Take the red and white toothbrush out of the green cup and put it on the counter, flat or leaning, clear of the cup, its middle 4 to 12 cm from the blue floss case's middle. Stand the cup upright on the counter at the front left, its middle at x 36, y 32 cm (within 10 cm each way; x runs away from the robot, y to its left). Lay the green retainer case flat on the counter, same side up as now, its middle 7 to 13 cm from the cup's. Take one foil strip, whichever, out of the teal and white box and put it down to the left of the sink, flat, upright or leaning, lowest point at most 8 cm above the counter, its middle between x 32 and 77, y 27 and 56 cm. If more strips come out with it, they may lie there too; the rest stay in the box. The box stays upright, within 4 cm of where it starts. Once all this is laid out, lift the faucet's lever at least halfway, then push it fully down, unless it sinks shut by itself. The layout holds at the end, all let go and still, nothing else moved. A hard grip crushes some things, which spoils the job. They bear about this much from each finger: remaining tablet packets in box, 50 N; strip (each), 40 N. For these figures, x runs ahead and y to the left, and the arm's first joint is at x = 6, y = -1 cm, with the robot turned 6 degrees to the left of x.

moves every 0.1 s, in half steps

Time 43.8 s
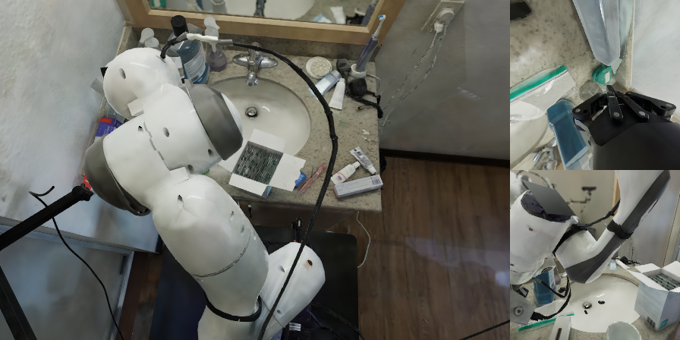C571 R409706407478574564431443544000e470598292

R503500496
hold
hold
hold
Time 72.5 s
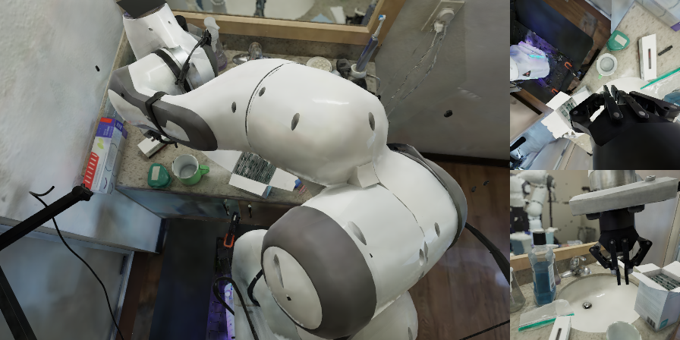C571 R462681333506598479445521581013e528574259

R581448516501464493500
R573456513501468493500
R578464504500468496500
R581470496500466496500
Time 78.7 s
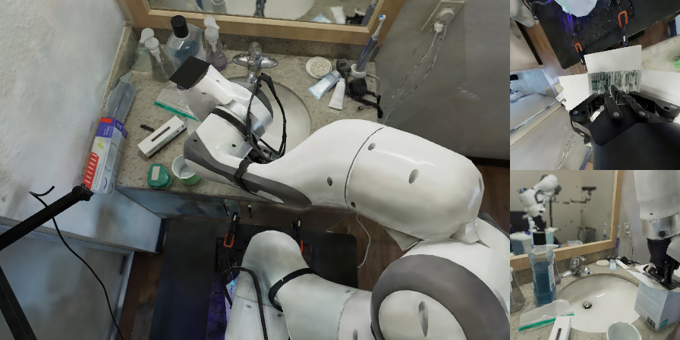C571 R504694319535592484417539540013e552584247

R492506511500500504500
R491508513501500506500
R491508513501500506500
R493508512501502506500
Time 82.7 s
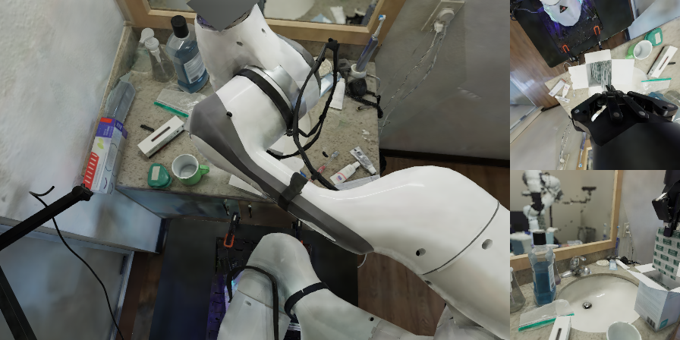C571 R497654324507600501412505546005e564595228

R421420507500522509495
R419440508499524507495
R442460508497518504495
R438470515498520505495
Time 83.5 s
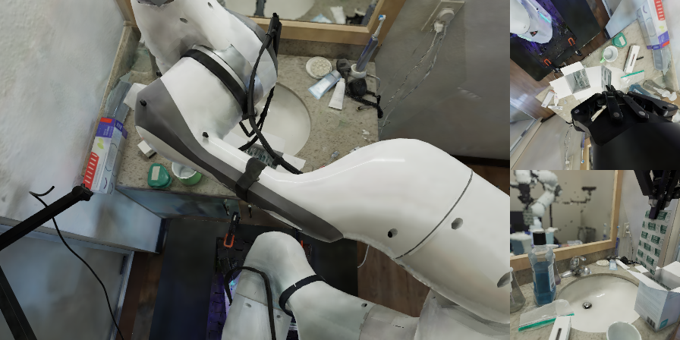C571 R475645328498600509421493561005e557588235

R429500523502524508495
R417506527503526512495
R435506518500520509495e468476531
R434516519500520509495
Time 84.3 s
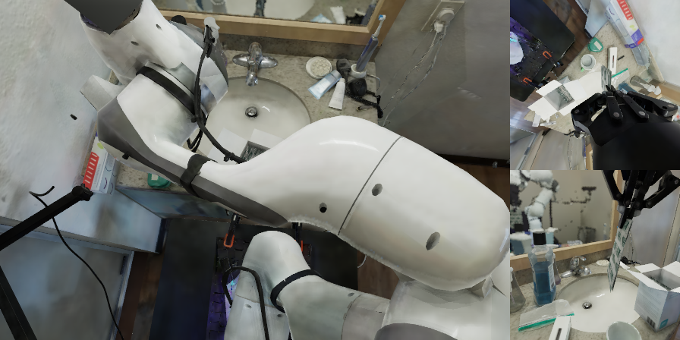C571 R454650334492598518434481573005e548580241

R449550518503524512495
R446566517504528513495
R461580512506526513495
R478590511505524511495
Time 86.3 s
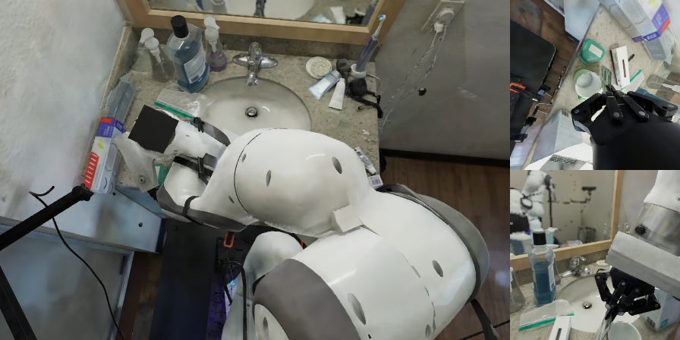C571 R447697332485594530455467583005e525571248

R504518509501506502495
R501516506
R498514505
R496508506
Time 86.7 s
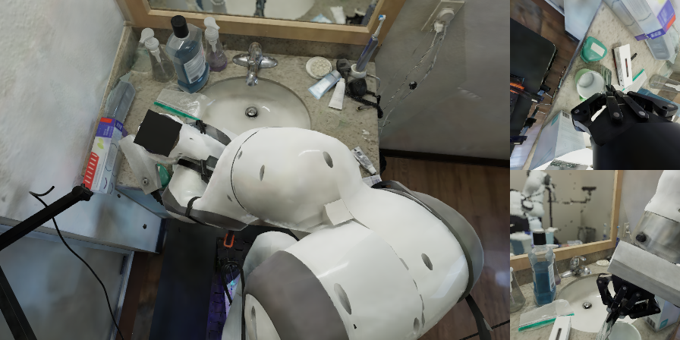C571 R448699332485594530456466583005e524571249

R497504508
R497500508
R498498510
R498498510
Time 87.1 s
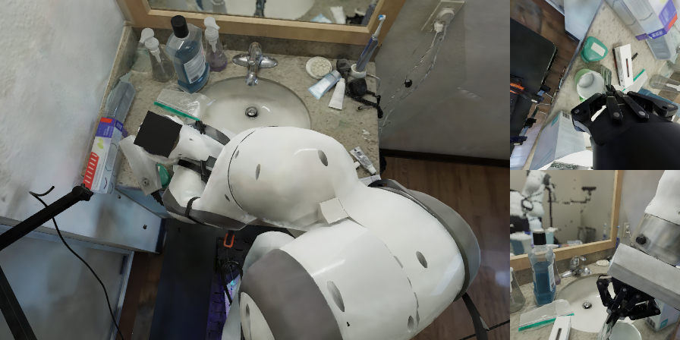C571 R448700332485594530456466583005e523571249

R496498511
R495498509
R495496509
R497496508
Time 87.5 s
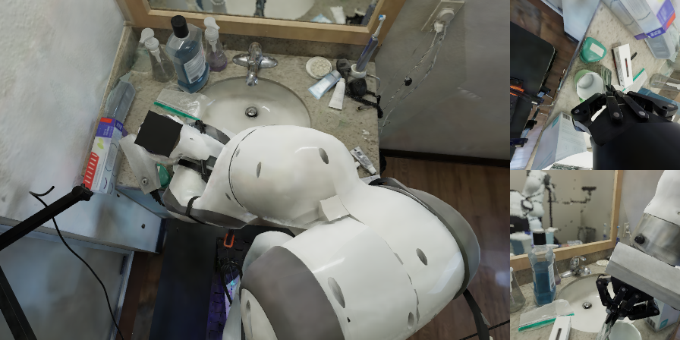C571 R447700332484594530458466584005e523571250

R499498507
R500498504
hold
hold
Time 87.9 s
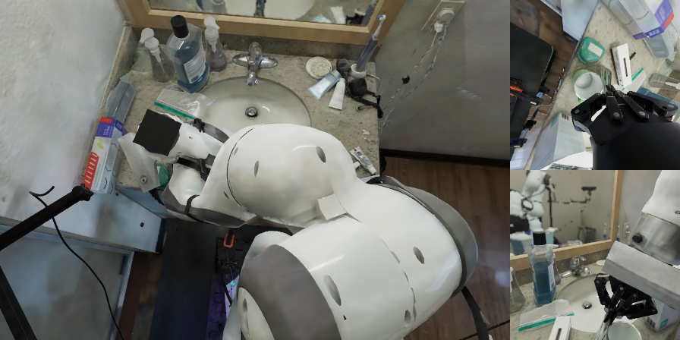C571 R447699333485594531458466584005e523571250

hold
hold
R502500499499500498516
R502500499499500498516
R502500499499500498515
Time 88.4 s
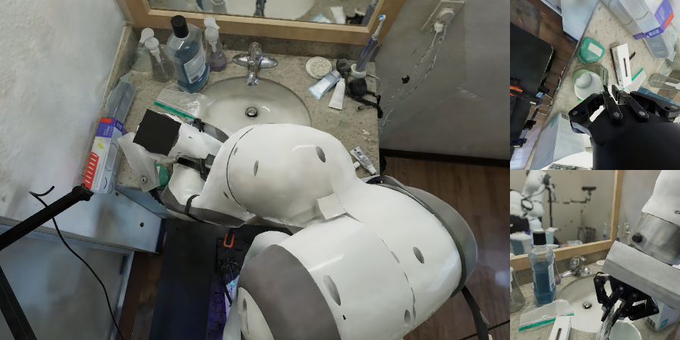C571 R447699333485594531458466584019e522571250

R502500499499500498506
hold
hold
hold
hold
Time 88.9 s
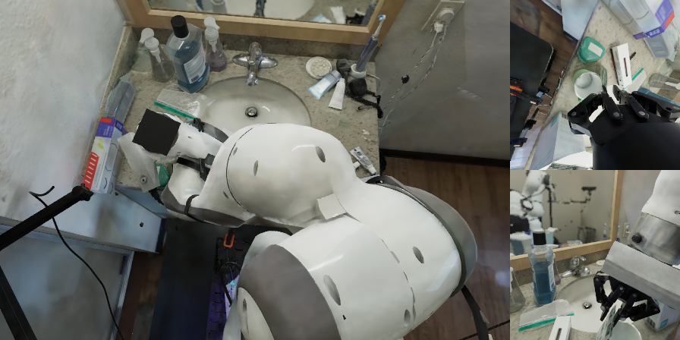C571 R447699333485594531458466584022e522571250

hold
hold
hold
R503476492
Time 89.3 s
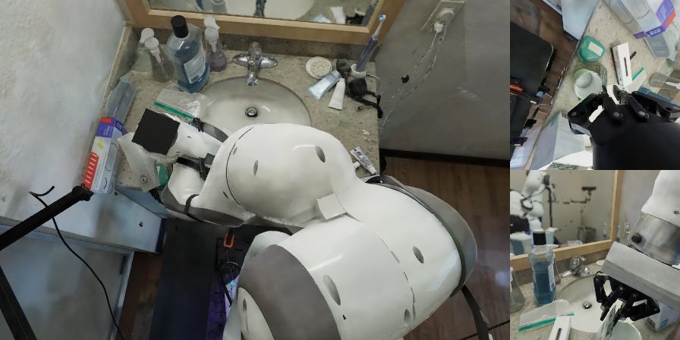C571 R447699333486594530457466584022e523571250

R506452486
R502416490500488496523
R500388496501480493523
R514392520502468490521
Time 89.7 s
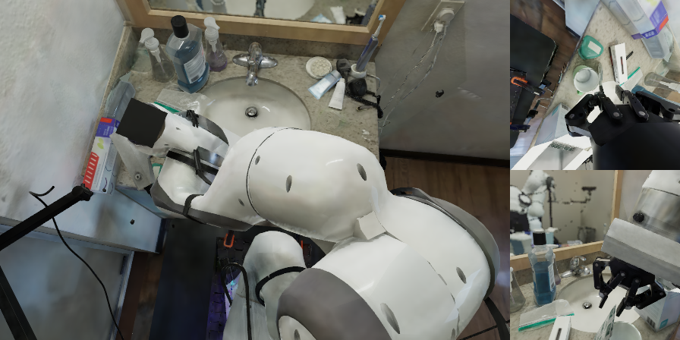C571 R448690334490595531452468582039e531573247

R526410540500462487510
R532440542500466487500
R539466552500468487500e530516516
R545484560499466485500e516510523
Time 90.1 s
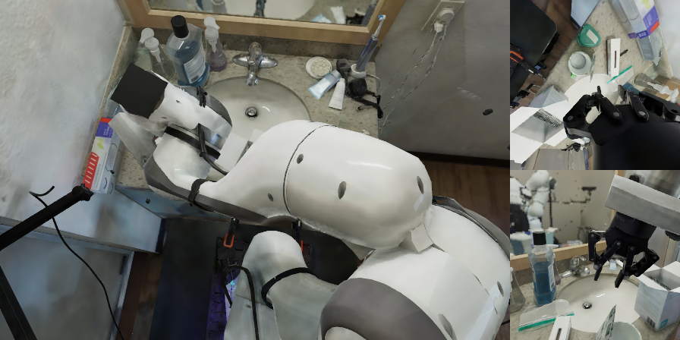C571 R453680341492595530438471573045e539576246

R554492569498466483500
R542494555500474487500
R545494560502474486500
R548494566503470483500
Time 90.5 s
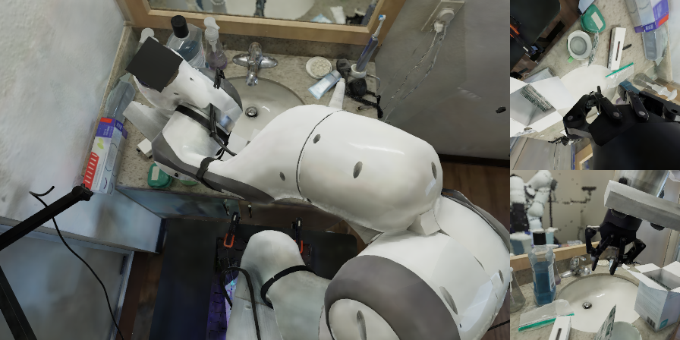C571 R459678349493596529427476564045e540577249

R556496577504466480500
R544498563503474483500
R548496566503474483500
R551496568504472480500
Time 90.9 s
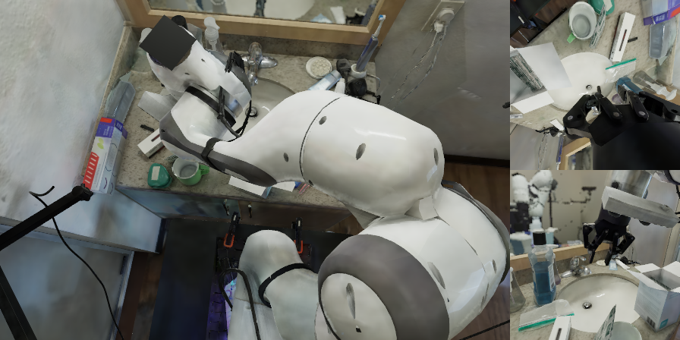C571 R465677358496596529418480554045e539577252

R559496580505468478500
R549498563503476483500
R550498567503476483500
R554500569504474480500
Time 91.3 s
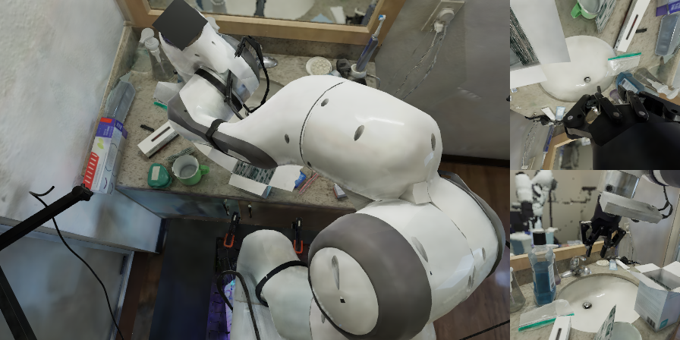C571 R472676367498595530411485544045e537577256

R561502579503470479500
R551502564502476481500
R553506568503478483500
R555512571503478483500
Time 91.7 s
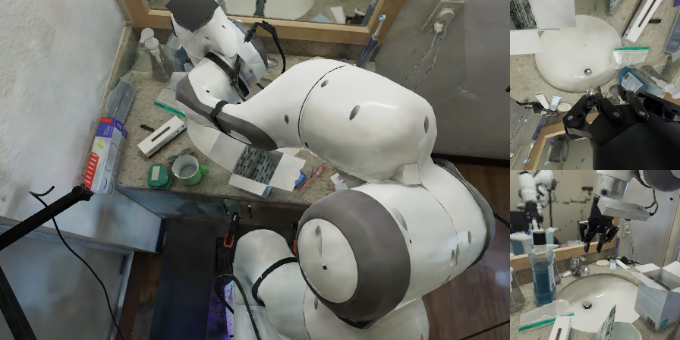C571 R479676377501595530406491534045e535577260

R562518581503476483500
R550514567505480487500
R549518569505482488500
R550524571505484488500
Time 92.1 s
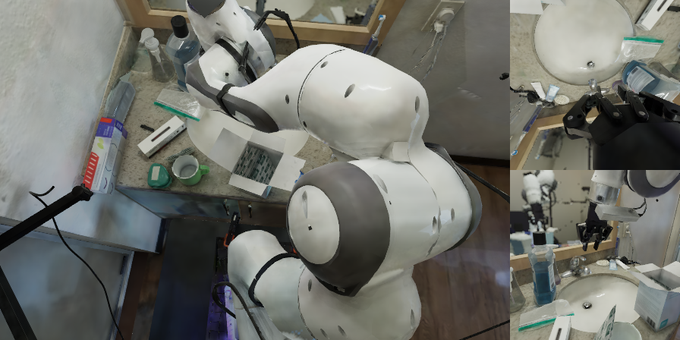C571 R486678386504595531404496526045e534579266

R557534579504484489500
R544528563503486492500
R540534559503488496500
R534540552502488499500
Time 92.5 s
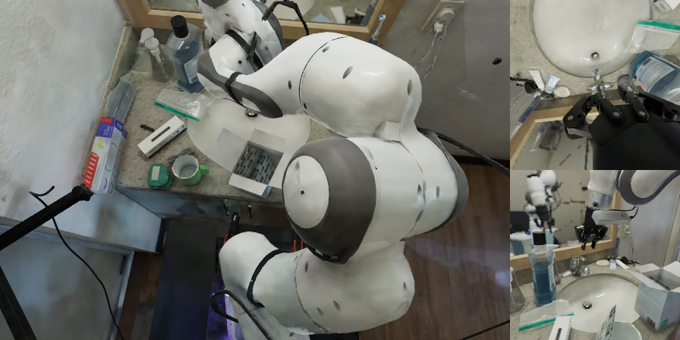C571 R492681396508594533403501523045e534581273

R534546550500490500500
R528546544499490503500
R522544536499490503500
R519540529499492503500
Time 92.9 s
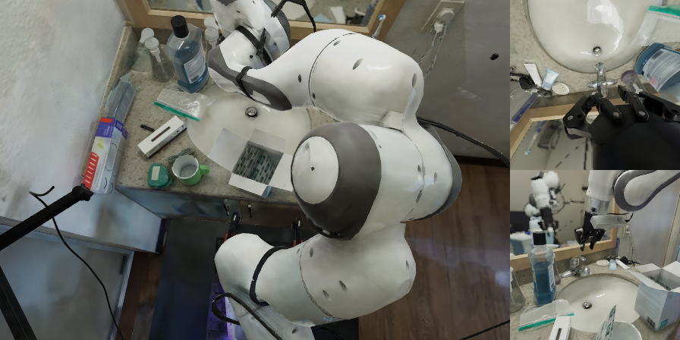C571 R497684402508594533402501521045e536585278

R516538523498492501500
R513534518498492501500
R512534516498492501500
R513534514497494499500
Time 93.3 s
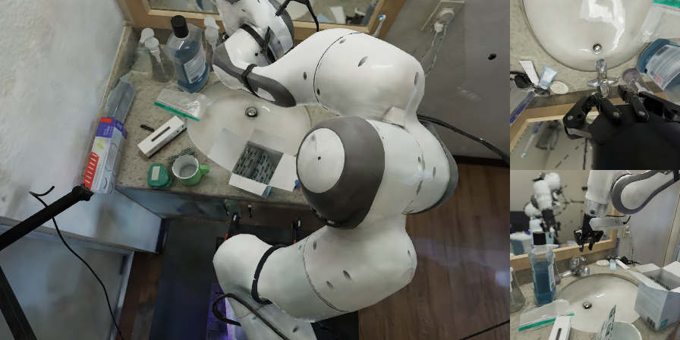C571 R498686405507594534402500521045e538588280

R513534514497494499500e505516520
R512534510497494499500
R510530506497494499500
R507526501498494501500
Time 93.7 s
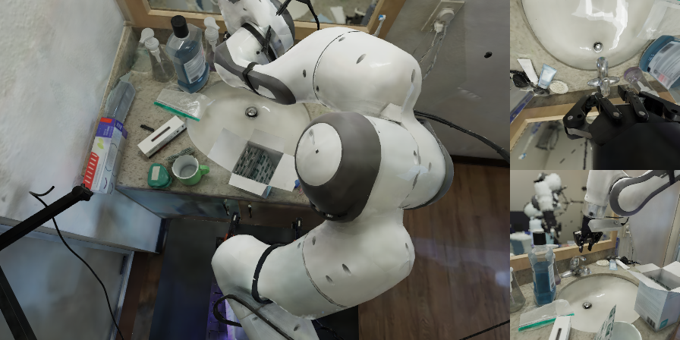C571 R499687407508594533402500521045e538589282

R506524499498494501500
R507524496498494501500
R507526496498494501500
R503524496498494501500
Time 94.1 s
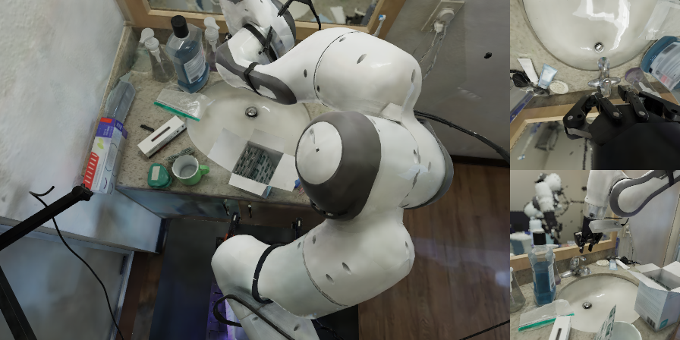C571 R500689407508594533402501520045e538589282

R499516498
R497508499
hold
hold
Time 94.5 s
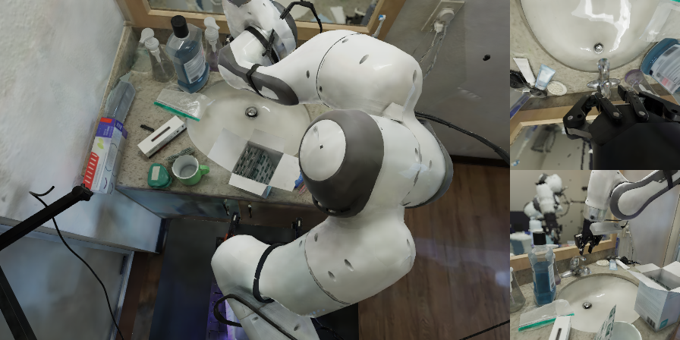C571 R500691407506594533402500518045e539590283

hold
hold
R500500496
R503500496
R503498496
R503498496
R504498498
R504498498
R504496498
R504498498
R504498498
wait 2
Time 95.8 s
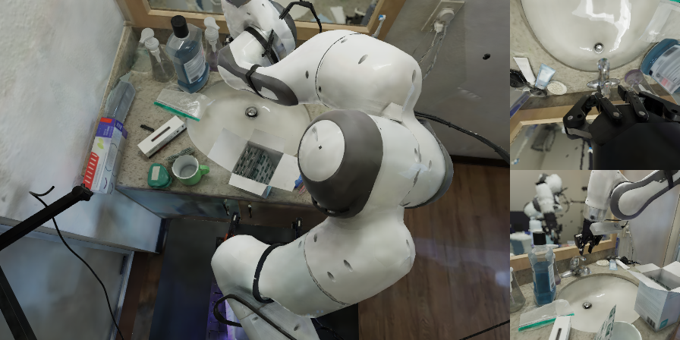C571 R499691407506594533402501518045e539590283

hold
hold
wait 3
R498514505
R498528510
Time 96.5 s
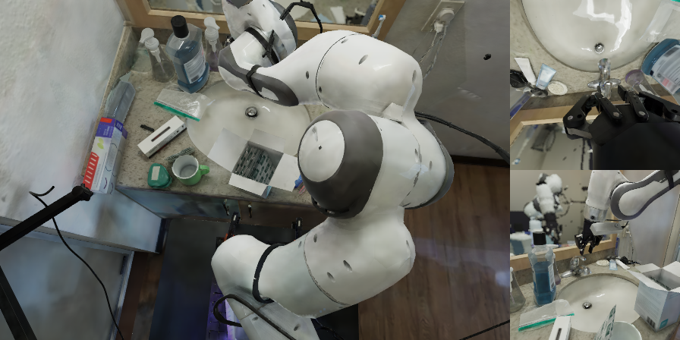C571 R500691407507594533402501518045e539590283

R495538513
R493542517
R486542518
R485538519
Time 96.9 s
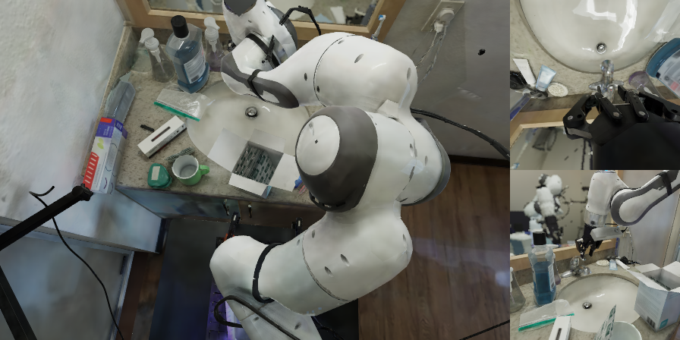C571 R501696407508594533402502518045e538591285

R486530520
R486526522
R487524524
R487526524
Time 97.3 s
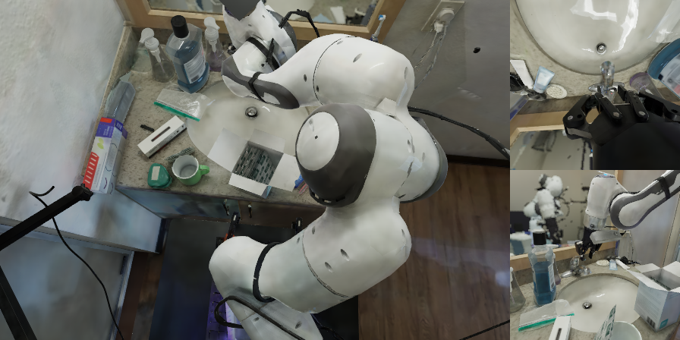C571 R501699408508594533402502518045e539593286

R487528524
R486524522
R486520522
R486514520
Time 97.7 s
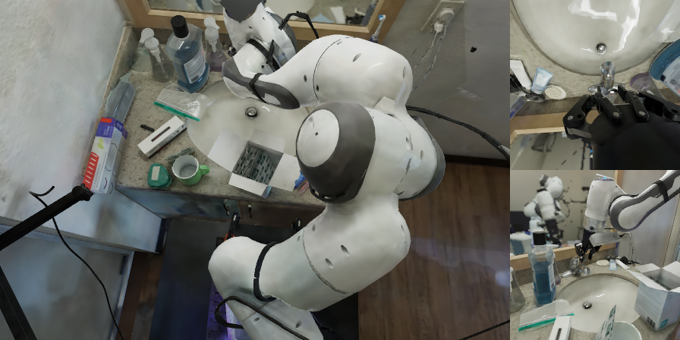C571 R501700408508594533402502518045e539594287

R487512520
R486510518
R488512517
R489512514499500503470
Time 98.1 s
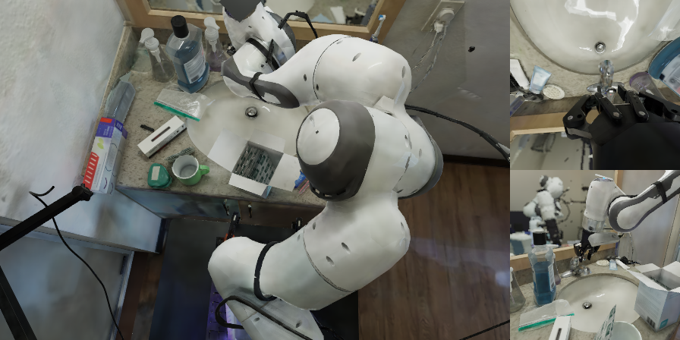C571 R500701410507594533402501518043e539595288

R494510510499500503470
R498506505498500501473
R501502502498500501484
R501498497500500500490
